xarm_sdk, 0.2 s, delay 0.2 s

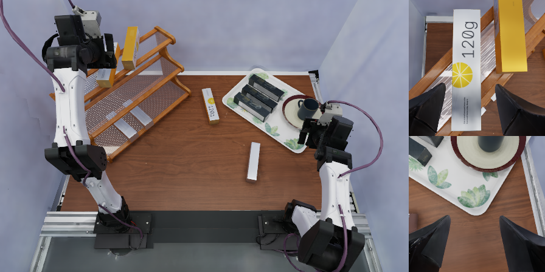R 286 -382 180, 81 -13 -57, -16 -99 0, 67. L 463 349 371, 82 1 -58, 1 -100 0, 66. Camera -168 16 966, 49 -1 -87, 0 -100 1
right.set_servo_cartesian([285.9, -382.3, 179.9, -179.7, -55.2, -9.5])
right.set_gripper_position(661)
left.set_servo_cartesian([462.8, 349.0, 371.3, -179.9, -54.7, 0.8])
left.set_gripper_position(646)

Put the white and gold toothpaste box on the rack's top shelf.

right.set_servo_cartesian([286.1, -382.3, 179.9, -179.8, -55.2, -9.4])
right.set_gripper_position(664)
left.set_servo_cartesian([432.9, 278.7, 402.9, -178.8, -58.6, 5.6])
left.set_gripper_position(657)
